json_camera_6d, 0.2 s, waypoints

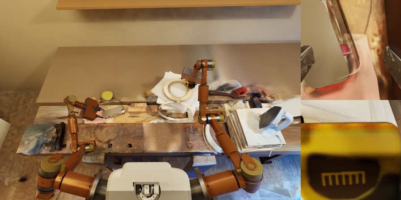R 297 -132 1265, 7 26 96, 92 35 -17, 74. L -375 108 1356, 66 37 66, 3 86 -51, 55. Camera 1299, -2 -52 -85
{"right": {"position": [0.297, -0.132, 1.265], "rotation": [0.380, -0.899, 0.218, 0.922, 0.349, -0.165], "gripper": 0.074}, "left": {"position": [-0.375, 0.108, 1.356], "rotation": [0.752, -0.356, -0.555, 0.029, 0.859, -0.511], "gripper": 0.055}}

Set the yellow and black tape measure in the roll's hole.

{"right": {"position": [0.244, -0.124, 1.262], "rotation": [0.046, -0.970, 0.240, 0.999, 0.043, -0.015], "gripper": 0.067}, "left": {"position": [-0.374, 0.110, 1.357], "rotation": [0.755, -0.355, -0.552, 0.031, 0.859, -0.511], "gripper": 0.055}}
